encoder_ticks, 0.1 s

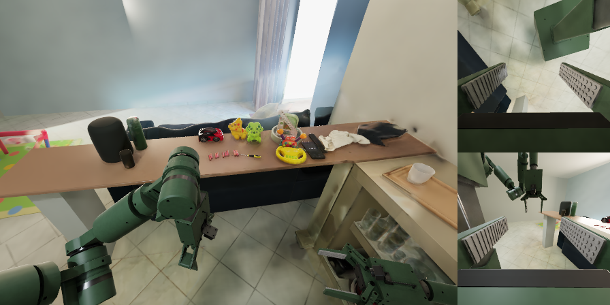R joints 84 -52 68 87 -44 64 -114, 333 -230 177, 19 98 0, 98 -19 0, 85. L joints -131 -111 153 -97 -36 128 22, 394 86 143, 0 0 -100, -96 29 0, 85. Torso joints 344. Base. Head 0 37. Camera 112 2 720, 79 0 -61, 0 -100 0
3005,1460,2816,3035,1546,2781,747,85,556,787,3786,950,1640,3503,2294,85,344,0,0,2048,2048,2473

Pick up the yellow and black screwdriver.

3005,1460,2816,3035,1546,2781,747,85,556,787,3786,950,1640,3503,2294,85,344,9,-3,2048,2048,2473
